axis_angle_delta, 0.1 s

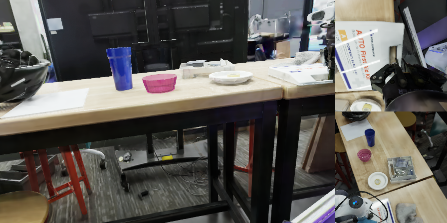R 235 -201 13, 1 -1 -100, -88 48 -1, 18. Camera -78 578 173, 82 -48 -32, -53 -85 -8

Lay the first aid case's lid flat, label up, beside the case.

position: 0.0 0.0 0.0; gripper: 0.3
